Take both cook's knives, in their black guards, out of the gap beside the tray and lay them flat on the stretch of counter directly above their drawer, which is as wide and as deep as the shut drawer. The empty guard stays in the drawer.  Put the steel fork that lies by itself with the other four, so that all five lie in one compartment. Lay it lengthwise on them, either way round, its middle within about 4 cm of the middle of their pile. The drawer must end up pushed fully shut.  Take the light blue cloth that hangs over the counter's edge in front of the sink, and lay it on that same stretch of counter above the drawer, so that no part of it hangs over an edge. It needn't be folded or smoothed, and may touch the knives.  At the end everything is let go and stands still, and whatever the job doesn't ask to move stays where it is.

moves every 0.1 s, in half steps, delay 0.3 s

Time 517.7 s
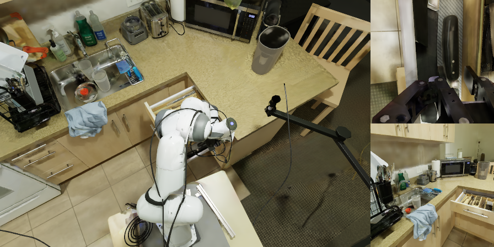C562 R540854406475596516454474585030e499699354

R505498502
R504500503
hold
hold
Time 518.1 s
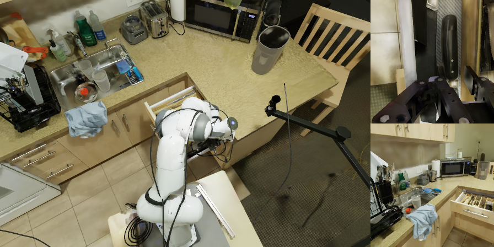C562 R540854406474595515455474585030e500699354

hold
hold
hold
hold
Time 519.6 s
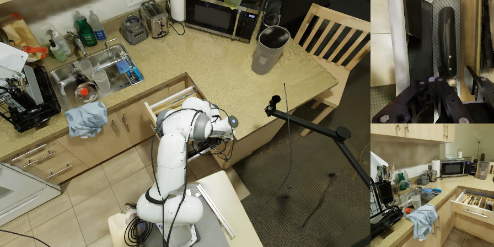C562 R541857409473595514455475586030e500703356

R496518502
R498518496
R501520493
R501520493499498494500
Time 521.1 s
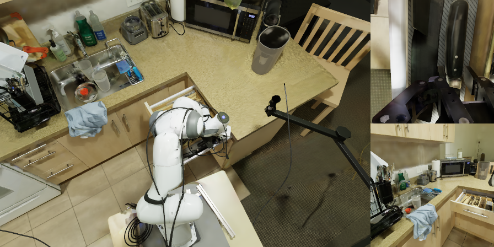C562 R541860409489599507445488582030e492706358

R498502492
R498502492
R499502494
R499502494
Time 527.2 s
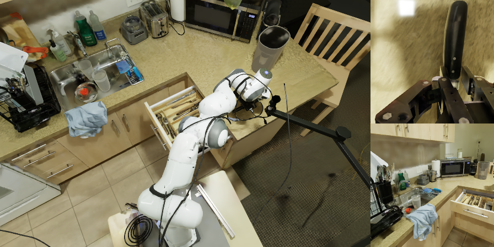C562 R593816446491599507447490584023e519719356

hold
hold
R499510498
R499520498
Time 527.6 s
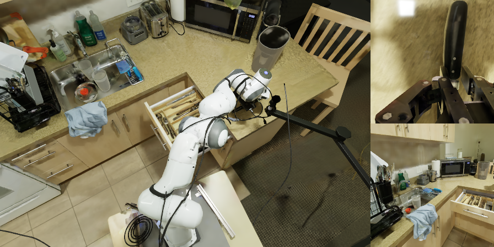C562 R592817446491599507447490584023e520720356

R499528498
R500532500
R504528503
R504522505
R507516506
R507516506
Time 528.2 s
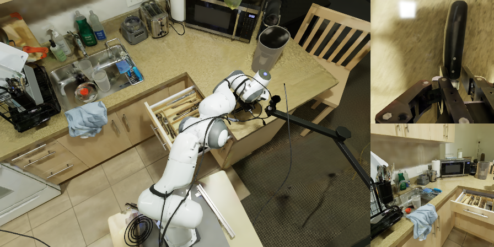C562 R592820445490599505447490584023e520721357

R506514504
R506512504
R506510504504500498514
R506508504504500498513
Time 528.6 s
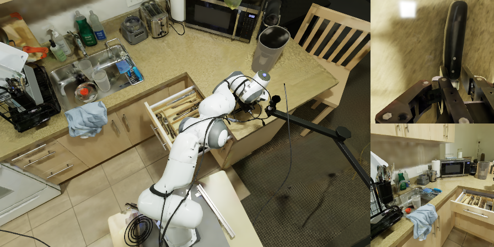C562 R592822445490599505447491584023e520722357

R504508505504500498513
R504508505504500498506
R503508501
R502508499
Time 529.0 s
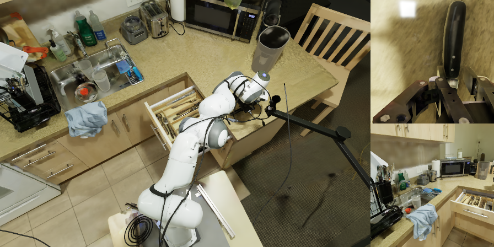C562 R592822446491599506447490584033e520722357

R501506497
R498504496
hold
hold
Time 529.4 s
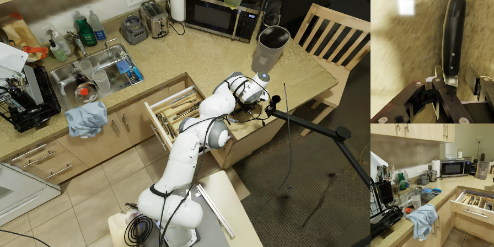C562 R592823446491599507447490584036e520722357

hold
hold
R499496498
R497496499
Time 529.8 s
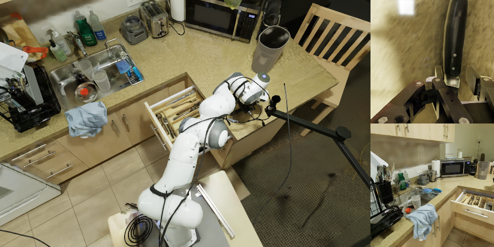C562 R592824446491599507447490584036e520722357

R497474499
R496452497
R489424492
R481406483
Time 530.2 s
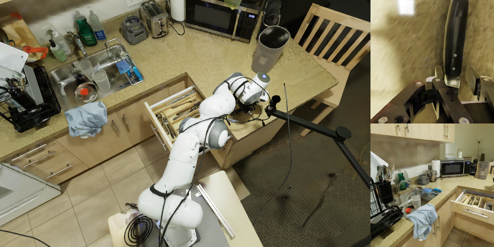C562 R593823446491599507447489584036e520721357

R454414453490500498500
R430430427482502495500
R396460397477504493500
R373482377473506491500
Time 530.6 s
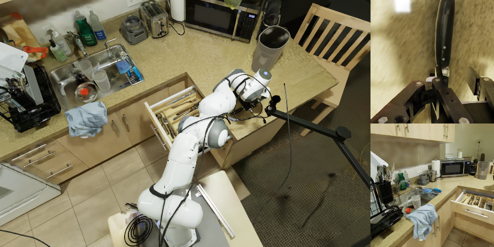C562 R592815448492599510447487584036e518716356

R360496363473508489510
R355498354474510488510
R356500351476510487507
R360500349476512487500
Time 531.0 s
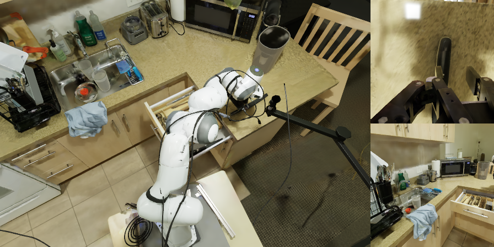C562 R578809438495600501446496584037e506702354

R363512357479510488500
R368524366483510488500
R375548382489508492500
R382564392495508494500
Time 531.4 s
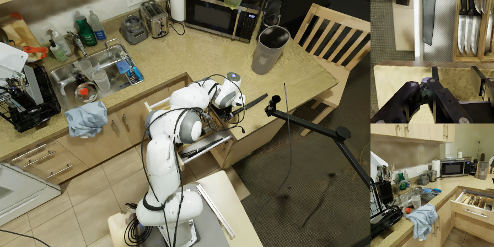C562 R556812419500599488448510585046e489688347

R393580405498506496500
R396590416501506497500
R401592432504506498500
R408588442504506498500
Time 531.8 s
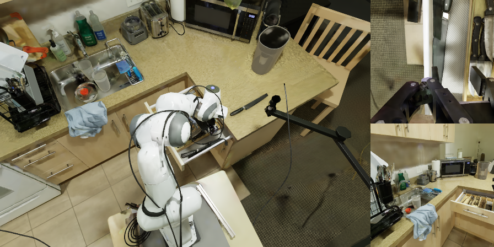C562 R535822402503598481450518585046e479682341

R426576456503508496500
R442566466500508496500
R464552480500508496500
R477540489501506497500
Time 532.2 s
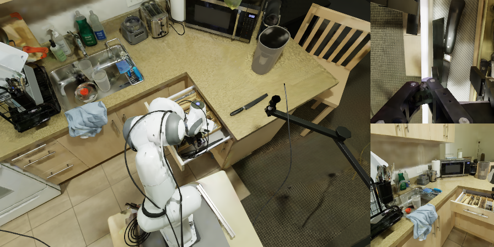C562 R516838389502598482450517585046e474683341

R490526498503506496500
R497518504503506496500
R503510507501506497500
R507506510501506497500
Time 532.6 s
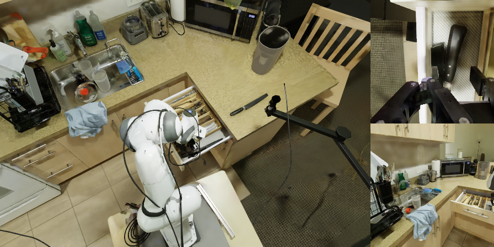C562 R509845384503598481450518585046e472685343

R508502512502506499500
R508502512502506499500
R508502512502506499500
R508502512502506499500
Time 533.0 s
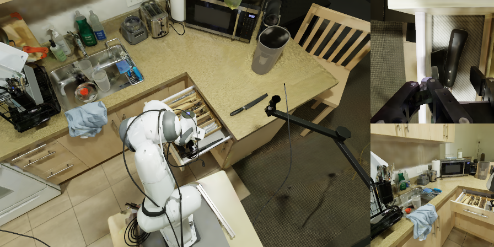C562 R509846384504598481450518585046e471686343

R508502512502506499500
R508502512
R504504509
R501504506
R499504503
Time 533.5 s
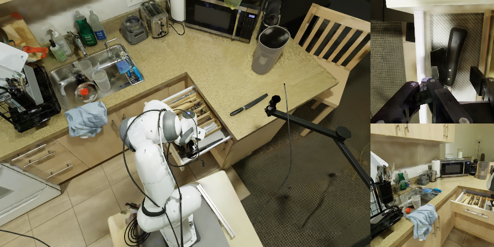C562 R510846385503598482452517586046e471686343

hold
hold
hold
hold
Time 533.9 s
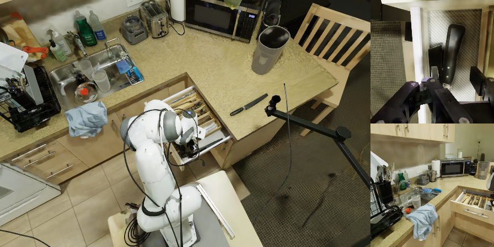C562 R510847385503598482453517586046e472686344

hold
R484508494
R470518488503500501500
R456528481505500502500
R450536473507500501500
R458534471505498502500
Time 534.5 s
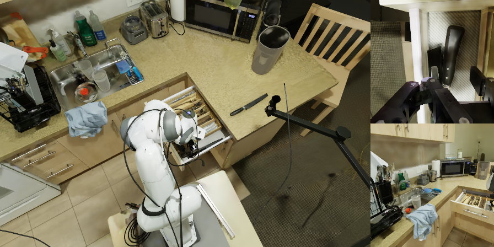C562 R509847385503598483453517587046e471687344

R467530473505496502500
R484524481504496503500
R496520486
R501520493
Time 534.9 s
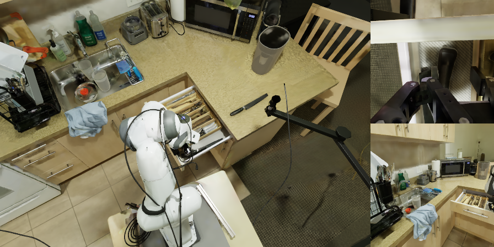C562 R500853383502599486454513588046e471689346

R503520496
R502522499502494499500
R503522501502494499500
R504520503502494499500
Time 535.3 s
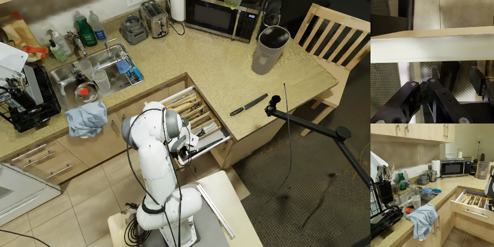C562 R499856381501599486455513588046e472690347

R504518505
R503512507503494501500
R502508510505494502500
R501504511506496504500
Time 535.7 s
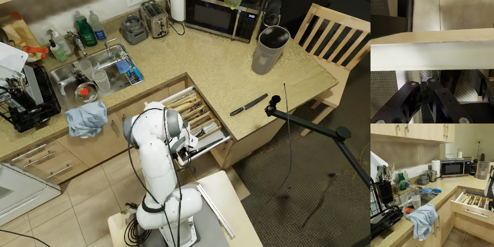C562 R498859381501599486454512588046e472692349

R500502513506496504500
R499500512505496502500
R499500512504494500500
R499498512504494500500
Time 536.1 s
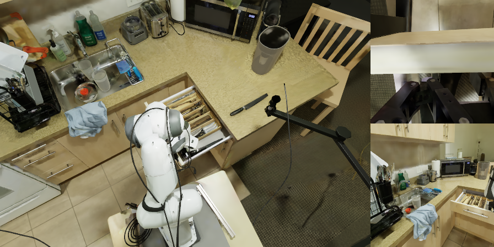C562 R499860381500599488454511588046e474693350

R499498512504494500500
R499498512504494500500
R499498512503494501500
R499498512
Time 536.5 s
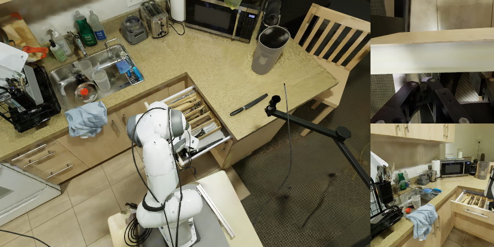C562 R499860381499599488454510588046e475693350

R498498510
R498498510
R498498510
R498498510
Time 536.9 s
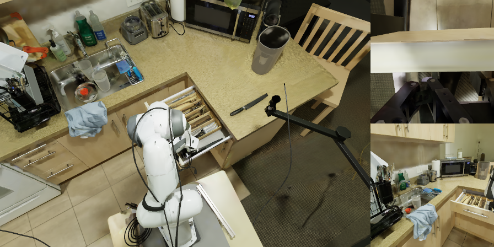C562 R499860381499599489453510588046e476694350

R496498511
R496498511502500499460
R495496513502500499460
R494496512502502499460
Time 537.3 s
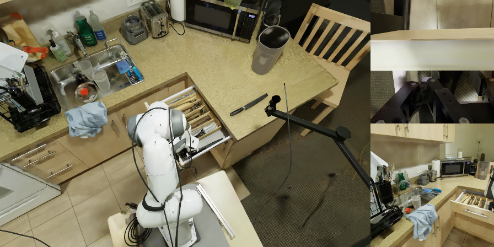C562 R499860381499599489452509587046e476694350

R496498506500502500466
R497498499500498500469
R500498496500492500470
R500496496500490500470
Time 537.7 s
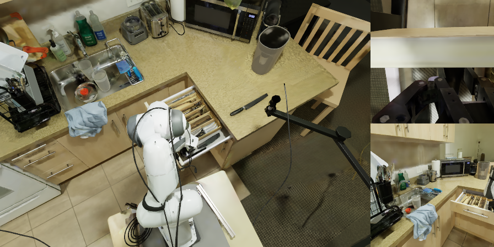C562 R498860383499600490452508587031e476694350

R501496493503488501490
R500496491503488501490
R500496491501490502490
R499496489500494500490
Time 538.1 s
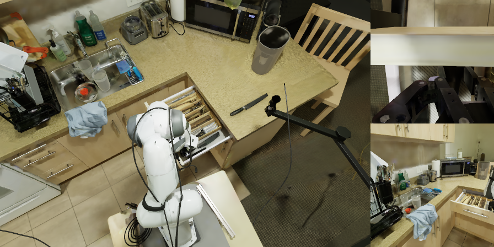C562 R498860383500600491449508585031e476694350

R499494489498494501490
R499494489498494501514
R499494489498494501508
R500490487498494501508
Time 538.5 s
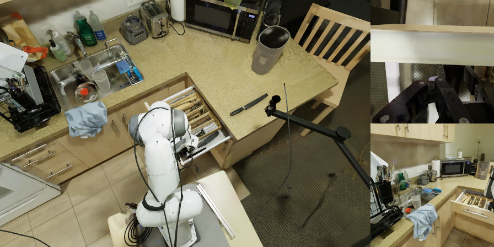C562 R499860383500600492447507585030e477694351

R499488489
R500478491
R505468491
R514464498
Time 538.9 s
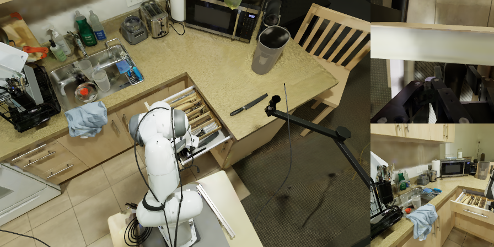C562 R499860383500600491445507583038e477693350

R526460503
R544468513498504501500
R556476520499506503500
R562486524497508504500
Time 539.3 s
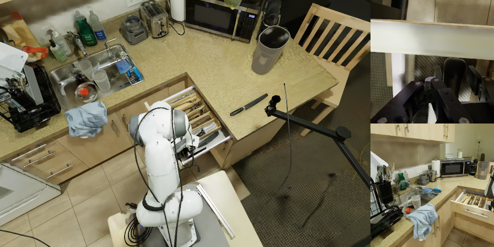C562 R501858384500600492444506583038e478692350

R567492528497508504500
R559498523497506504500
R548502517496506502500
R533506504495504503500
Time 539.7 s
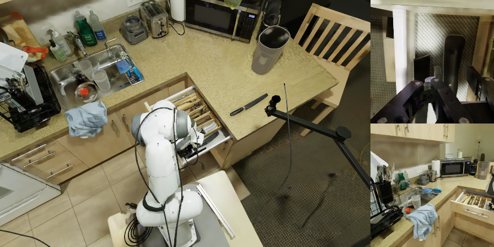C562 R508855388500600494446505584038e481691349

R525510497492504502500
R517512490492502502500
R514512487493502499500
R511512486493502499500
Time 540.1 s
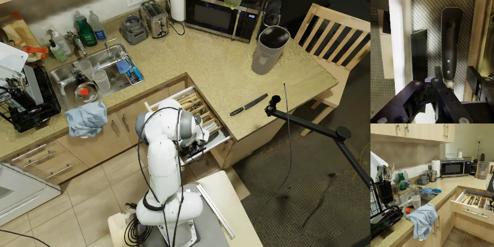C562 R513854392498600496447503585038e484691349

R511512486493502499500
R511512486493502499500
R511512486493502499500
R509512487493504499500
R506508488496504500500
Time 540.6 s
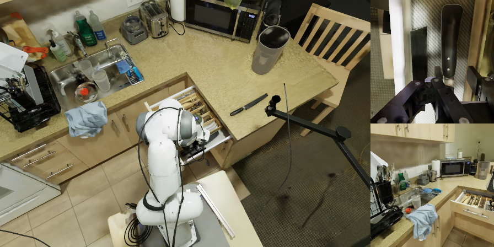C562 R514854393498600496447503584038e484691349

R503504492
R498500496
R497496499
R497496499
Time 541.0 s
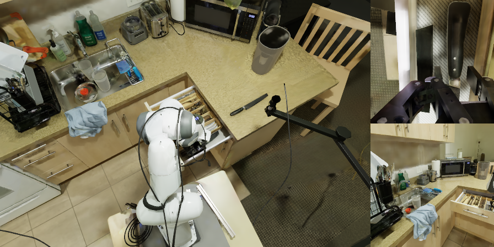C562 R515855391498600493447505585038e484692350

R497496499
R499496498
R499496498
R499496498
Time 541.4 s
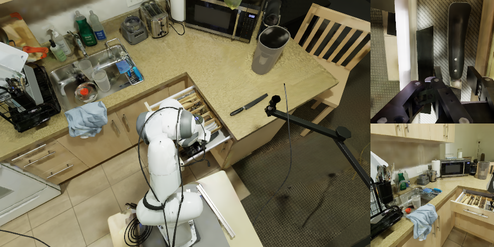C562 R515856391498600493448505585038e484692350

R499496498
R499496498
R499496498
R499496498
R499496498
R499496498
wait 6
R501506506500496500500
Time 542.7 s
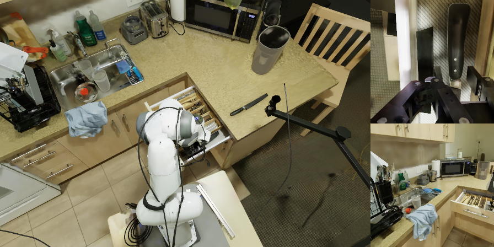C562 R515855391498600493448505585038e484692350

R501512511501494502500
R502516513503492501500
R501522515503490501500
R501526515503492501500
R502530514503494501500
R504534514
R506536513
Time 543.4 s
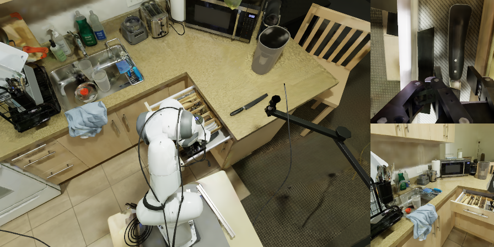C562 R515855391498600493445505584038e485692350

R507532514
R507530514
R507524514504498498490
R504522514504498498490
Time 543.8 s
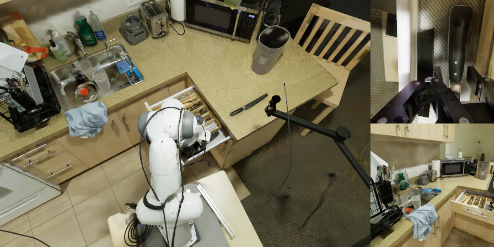C562 R515857391497600493445504583038e486693351

R504520514504498498493
R504520514
R503518512
R505518506
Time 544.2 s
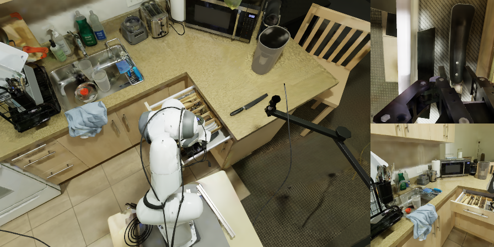C562 R515858391497600493445504583028e486694351

R505516502
R504514498
R500504500
R497494504
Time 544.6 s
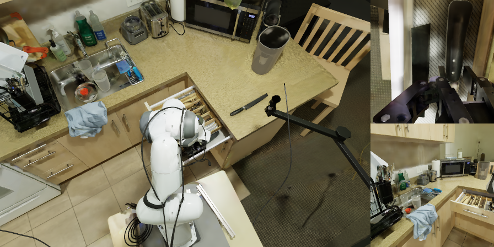C562 R515859392497600494444503583028e487695352

R495488504
R496486502
R496486500
R496488497
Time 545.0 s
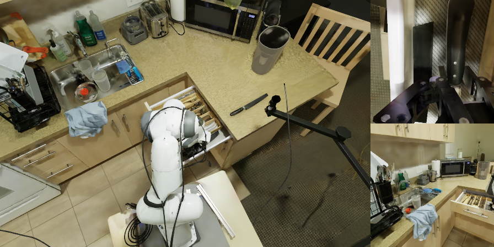C562 R516862392498600494444504583028e487697354

R496488497
R497492493
R496494491
R497496493
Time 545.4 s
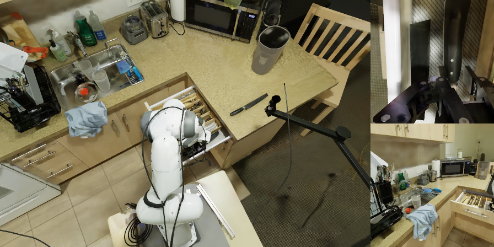C562 R516861393498600495444503583028e487697354

R497498495
hold
hold
hold
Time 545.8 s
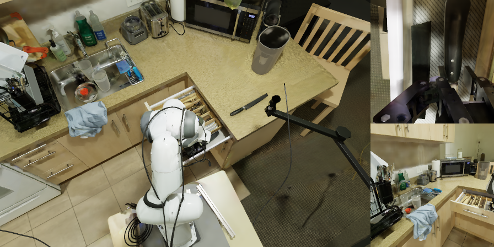C562 R516860393498600494444503583028e487696353

hold
R498500501500500500471
R499500503500500500471
R499500503500500500475
R500500504500500500477
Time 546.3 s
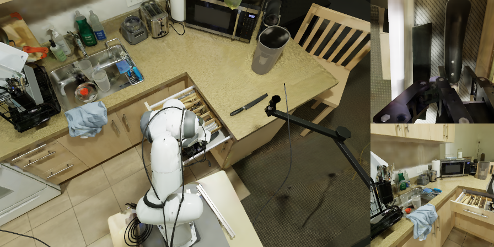C562 R515860392498600494444503583027e487696353

R500500504500500500477
R500500504500500500477
R499482503500504500490
R498466501500506500490
R498448501500510500490
R499436498500512500490
R495424494499512498490
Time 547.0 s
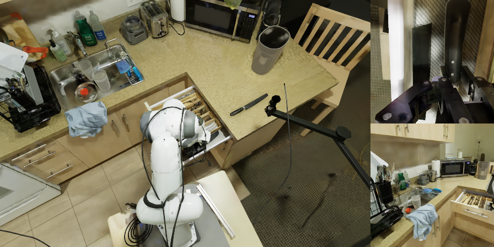C562 R515860392497600494444503583023e486695352

R490420487499510498490
R488398484499506498490
R485380483
R490348485
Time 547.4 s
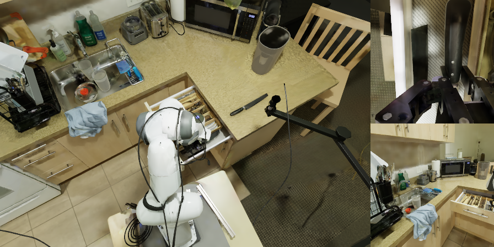C562 R514851393497600494448503585023e483688347

R494324487
R520316500
R541318512503506501490
R589364533504506503490
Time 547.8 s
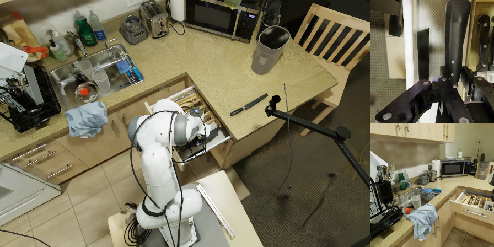C562 R513833392498600493447505585023e481677335

R630410554503506501490
R663454573
R683484588499500494490
R690504598497500493490
